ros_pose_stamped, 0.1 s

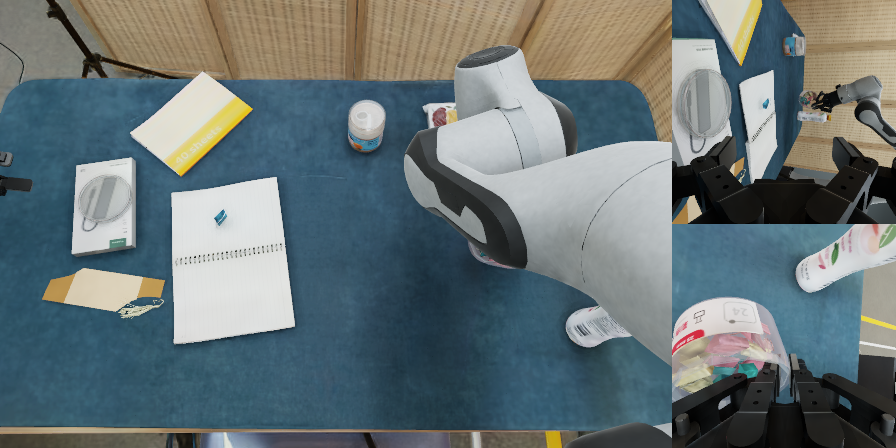R 486 -268 124, -42 -34 -84, -86 -15 49, 8. L 551 536 158, 7 -96 -26, 2 -26 97, 85. Camera 234 -14 824, 37 3 -93, 7 -100 -1
right_pose: {position: {x: 0.4856, y: -0.2682, z: 0.1240}, orientation: {x: 0.755, y: -0.591, z: -0.066, w: 0.275}}
right_gripper: {position: 0.0079}
left_pose: {position: {x: 0.5512, y: 0.5364, z: 0.1577}, orientation: {x: 0.792, y: 0.031, z: 0.022, w: 0.609}}
left_gripper: {position: 0.0850}

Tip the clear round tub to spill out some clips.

right_pose: {position: {x: 0.4690, y: -0.2636, z: 0.1202}, orientation: {x: 0.755, y: -0.556, z: 0.044, w: 0.346}}
right_gripper: {position: 0.0001}
left_pose: {position: {x: 0.5513, y: 0.5364, z: 0.1576}, orientation: {x: 0.792, y: 0.032, z: 0.023, w: 0.609}}
left_gripper: {position: 0.0848}
